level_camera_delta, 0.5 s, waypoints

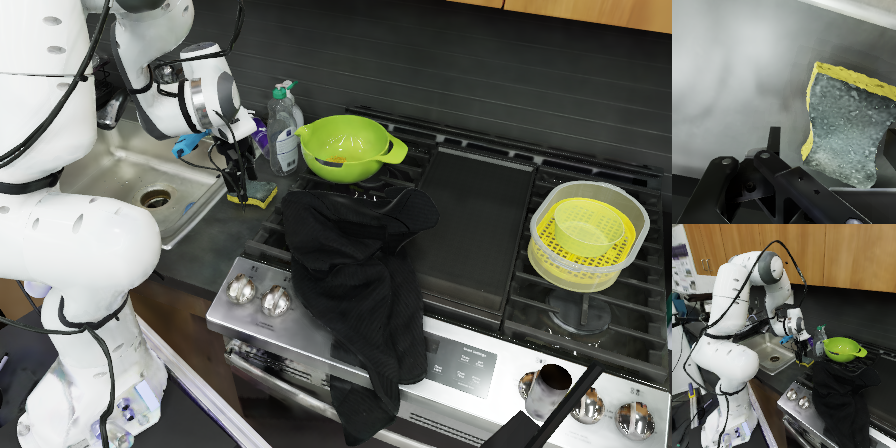R -202 773 984, 16 99 -3, 15 0 99, 78. Camera 816, 0 67 75, 100 0 0

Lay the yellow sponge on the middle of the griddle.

R501522511501500499501
